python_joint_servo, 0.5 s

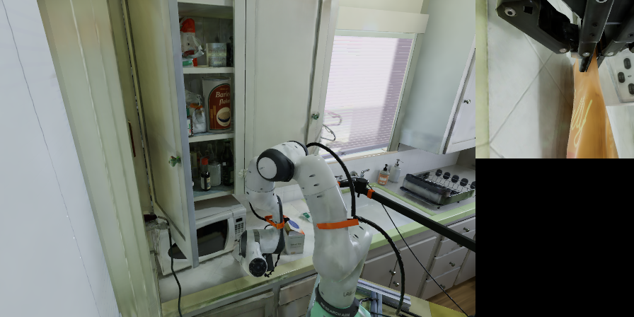R joints -17 31 6 -146 -136 126 82, 434 -193 64, 48 -66 -58, 39 -44 81, 2. Camera 3 694 983, 44 -82 -37, -88 -47 0
arm.servo_j([-0.296, 0.544, 0.102, -2.543, -2.371, 2.200, 1.430])
arm.gripper.move(0.002)

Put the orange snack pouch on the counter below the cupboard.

arm.servo_j([-0.290, 0.527, 0.102, -2.570, -2.397, 2.187, 1.460])
arm.gripper.move(0.000)
